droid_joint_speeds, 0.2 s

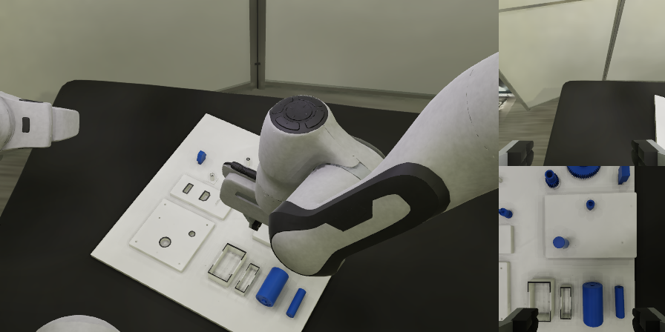R joints -14 19 49 -139 -26 151 126, 382 62 128, 1 4 -100, -41 -91 -4, 71. L joints 95 36 -58 -125 119 185 -24, 518 482 209, 71 0 -71, -1 -100 0, 76. Camera -125 64 955, 61 5 -79, 9 -100 0

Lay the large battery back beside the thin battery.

[-0.28, -0.26, 0.18, 0.07, 0.44, -0.18, -0.45, 0.00, 0.00, 0.00, 0.00, 0.00, 0.00, 0.00, 0.00, 0.00]
